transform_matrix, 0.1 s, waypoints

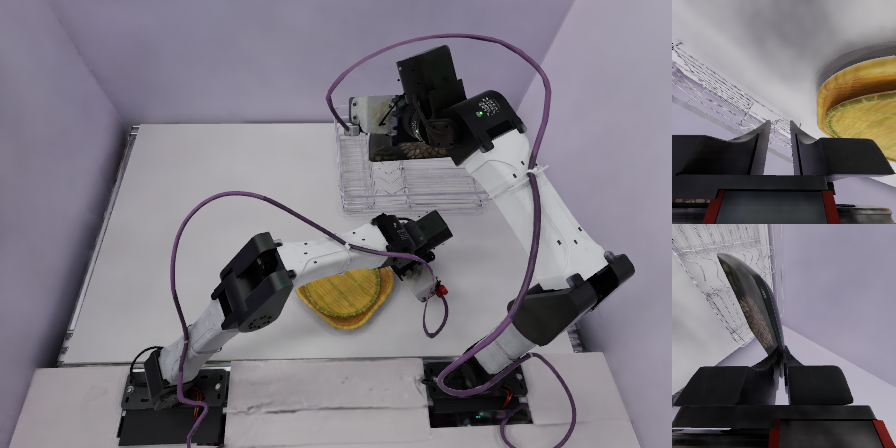R 401 -190 370, 78 1 -62, 62 3 78, 5. L 301 -164 77, 43 -24 -87, -44 79 -43, 31. Camera -123 2 852, 52 -3 -85, -3 -100 2
right matrix: -0.028 0.620 0.784 0.401 0.999 0.030 0.011 -0.190 -0.017 0.784 -0.620 0.370; gripper: 0.005
left matrix: -0.790 -0.439 0.428 0.301 -0.568 0.787 -0.241 -0.164 -0.231 -0.434 -0.871 0.077; gripper: 0.031

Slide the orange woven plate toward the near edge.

right matrix: -0.023 0.618 0.786 0.401 1.000 0.016 0.017 -0.188 -0.002 0.786 -0.618 0.368; gripper: 0.000
left matrix: -0.812 -0.416 0.408 0.293 -0.540 0.801 -0.258 -0.178 -0.220 -0.430 -0.876 0.071
